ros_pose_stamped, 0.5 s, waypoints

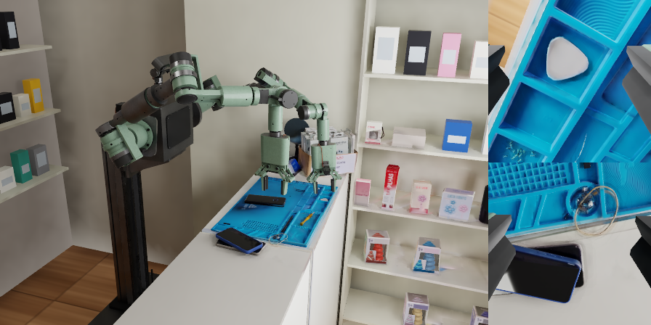R 532 -267 170, 1 -1 -100, 98 -20 1, 60. L 646 72 46, 9 -5 -99, -90 -44 -6, 60. Camera 937 -1676 804, -32 88 -34, 94 34 0
right_pose: {position: {x: 0.5324, y: -0.2672, z: 0.1699}, orientation: {x: 0.774, y: 0.634, z: 0.002, w: 0.005}}
right_gripper: {position: 0.0603}
left_pose: {position: {x: 0.6463, y: 0.0717, z: 0.0464}, orientation: {x: -0.847, y: 0.530, z: -0.050, w: 0.004}}
left_gripper: {position: 0.0604}

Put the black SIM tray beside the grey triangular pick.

right_pose: {position: {x: 0.5323, y: -0.2673, z: 0.1700}, orientation: {x: 0.773, y: 0.634, z: 0.002, w: 0.005}}
right_gripper: {position: 0.0619}
left_pose: {position: {x: 0.6233, y: 0.0639, z: 0.0475}, orientation: {x: -0.882, y: 0.470, z: -0.041, w: -0.004}}
left_gripper: {position: 0.0623}
